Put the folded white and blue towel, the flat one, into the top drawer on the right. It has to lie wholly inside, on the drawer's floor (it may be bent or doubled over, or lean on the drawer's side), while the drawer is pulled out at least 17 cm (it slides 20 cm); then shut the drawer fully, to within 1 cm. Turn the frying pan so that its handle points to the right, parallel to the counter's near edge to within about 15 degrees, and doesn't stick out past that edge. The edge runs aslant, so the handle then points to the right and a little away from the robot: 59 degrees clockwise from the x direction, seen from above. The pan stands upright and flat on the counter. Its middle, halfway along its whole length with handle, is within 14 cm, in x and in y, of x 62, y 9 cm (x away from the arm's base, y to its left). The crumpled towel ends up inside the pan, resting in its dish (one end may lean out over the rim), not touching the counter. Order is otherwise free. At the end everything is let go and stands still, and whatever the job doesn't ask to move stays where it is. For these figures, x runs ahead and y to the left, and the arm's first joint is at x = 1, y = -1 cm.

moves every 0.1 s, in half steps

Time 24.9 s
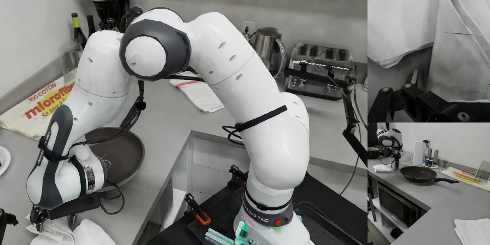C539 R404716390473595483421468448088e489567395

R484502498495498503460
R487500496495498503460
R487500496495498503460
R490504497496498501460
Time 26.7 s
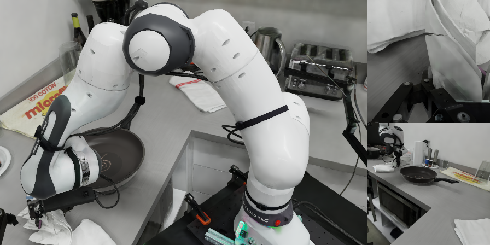C539 R400708390471593480423464447055e491564395

R514376494
R523408492
R527442493
R528466496504502495490
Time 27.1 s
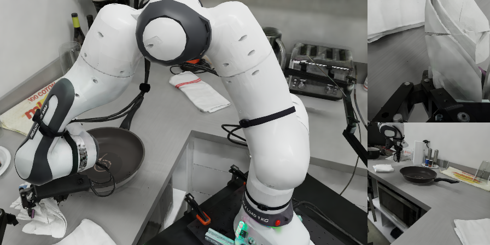C539 R399697390470593479423464447055e497557392

R524476496504502495490
R520478495
R516474496
R514474494
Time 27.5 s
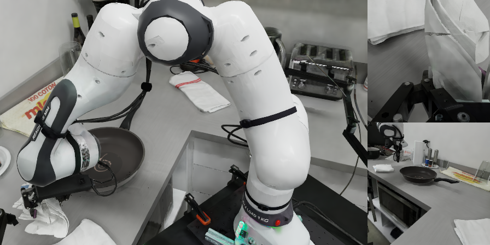C539 R401697390471594481423466447055e498556391

R512478495
R509486498
R504496501
R501504502
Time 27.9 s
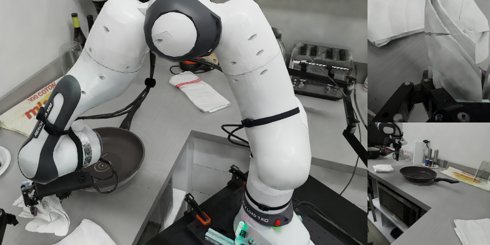C539 R403694389472594481422466447055e500554389

R498506501
R496506501
R494506500
R494506500
R494506500
R494506500
R494506500
R494504500
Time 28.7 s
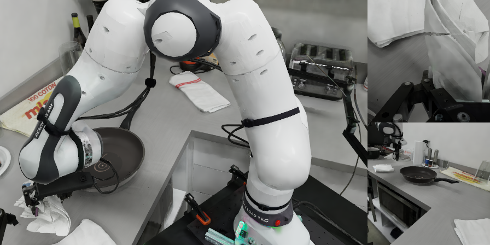C539 R403694389472594481422467447055e500554389

R492502500
R494500500
R494500500
hold
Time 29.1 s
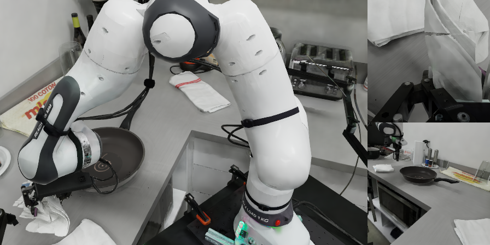C539 R402695389472594481422466447055e500554390

hold
hold
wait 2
R510488524500494500490
R518474547500490500490
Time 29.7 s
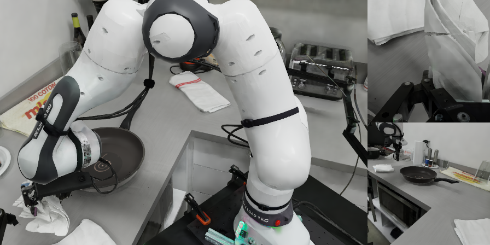C539 R402695390472594481423466446055e500554390

R528466570498484499490
R535458583498480499490
R538452584498480501490
R540458580498478501490
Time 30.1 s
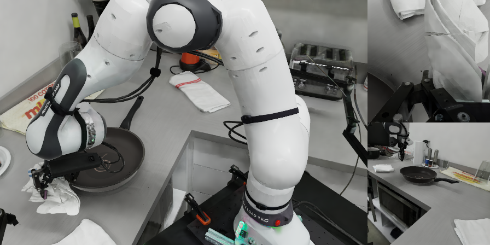C539 R406691404474594479427466440055e503552396

R543466577498476499490
R541474574498474499490
R541482576498474499490
R540486580498474499490
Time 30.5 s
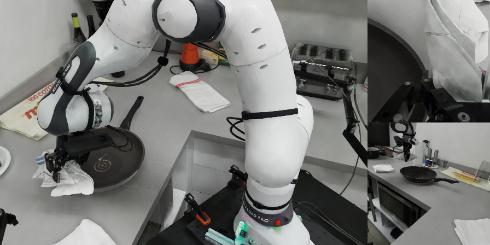C539 R411689417477594476435466432055e507551401

R537490581498476499490
R537492583500476500490
R534496585500474500490
R534498585498474499490
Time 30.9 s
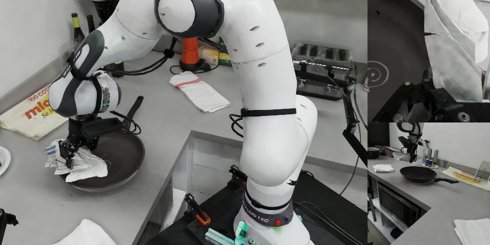C539 R417688430480594473443467425055e509551406

R532502586498474499490
R529504587498476501490
R527506587498476501490
R528516585498476499490
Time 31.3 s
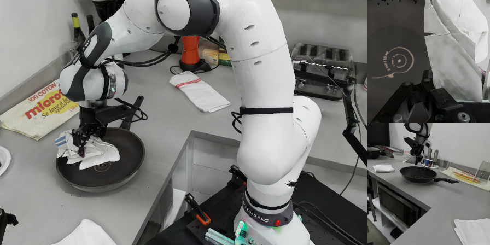C539 R422688444483594471452466419055e510553412

R526526584498476499490
R523532581498476499490
R514556560498480499490
R507572540498486499490
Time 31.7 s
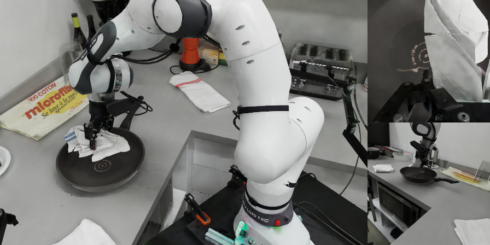C539 R427694455486594469460466415055e509558418

R500580521498490499490
R495562509499494502490
R491554508
R489544509
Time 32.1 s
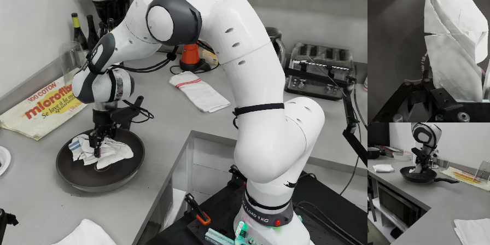C539 R428704456488594467463465414055e506564422

R489538509
R490534507
R488530507
R488526505
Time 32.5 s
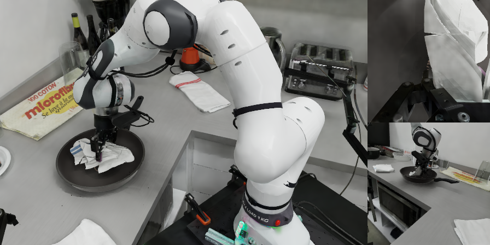C539 R428709457489594468463466414055e504567424

R488522505
R489524503
R489526501
R490526499
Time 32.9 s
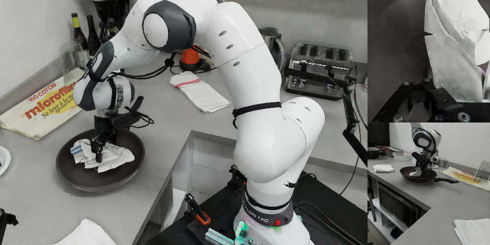C539 R428710457488594468463466414055e503568425

R490524499
R490518499501500504534
R490512499501500504534
R492510500501500504534
